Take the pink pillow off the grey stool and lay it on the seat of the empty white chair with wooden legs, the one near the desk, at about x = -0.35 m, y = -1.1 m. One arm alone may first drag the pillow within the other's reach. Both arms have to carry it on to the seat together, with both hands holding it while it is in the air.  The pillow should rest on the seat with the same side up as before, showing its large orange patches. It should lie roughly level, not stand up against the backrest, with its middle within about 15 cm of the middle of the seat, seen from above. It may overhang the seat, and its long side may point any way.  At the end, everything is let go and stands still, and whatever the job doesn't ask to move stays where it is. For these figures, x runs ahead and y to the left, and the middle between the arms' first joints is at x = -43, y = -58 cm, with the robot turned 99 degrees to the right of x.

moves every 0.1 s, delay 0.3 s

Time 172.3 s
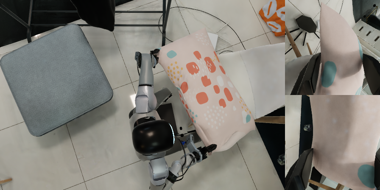C581 R592810231582549531538415536074e521790185 L527829363542569559511432572060e508753328

R498514492499505505490 L523499503
R498513492498504505490 L522499502499502499490
R498513491498504504490 L522499500
R499514491498505505490 L524498501500502498490e513501498
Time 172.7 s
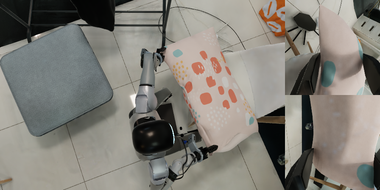C581 R594812230583549528540414532073e521791187 L534828366543569558516431570060e510753328

R498514491498505505490 L523498501e513501498
R497513491498504505490 L519499500
R496513493498503505490 L516499500499501498490
R496513492498503505490 L519498501
